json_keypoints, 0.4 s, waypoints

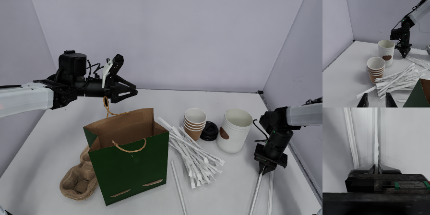R 267 -371 14, -18 7 -98, 50 86 -3, 5. L 375 102 289, 23 -95 -21, -97 -24 0, 22. Camera -149 14 676, 75 -1 -66, 2 -100 3
{"right": {"points": [288.7, -379.9, 132.0, 261.2, -381.7, 14.6, 273.5, -360.4, 13.9]}, "left": {"points": [347.3, 215.6, 313.8, 355.1, 96.6, 289.1, 395.6, 106.6, 288.9]}}

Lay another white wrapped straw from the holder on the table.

{"right": {"points": [291.5, -379.6, 134.9, 265.8, -380.3, 17.1, 277.5, -359.9, 16.7]}, "left": {"points": [347.7, 215.8, 313.9, 354.3, 96.7, 289.2, 395.5, 106.5, 289.3]}}
